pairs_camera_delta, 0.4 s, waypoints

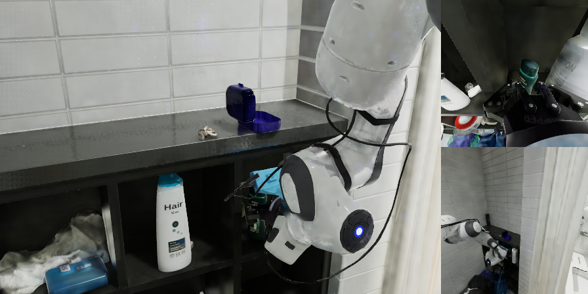R 85 141 922, -37 2 93, 92 -14 37, 35. Camera 545, -1 -93 -36

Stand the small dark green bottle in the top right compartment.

position x=+2 y=+7 z=+2 rotation rx=+0.4 ry=+0.6 rz=-0.4 grip=-34
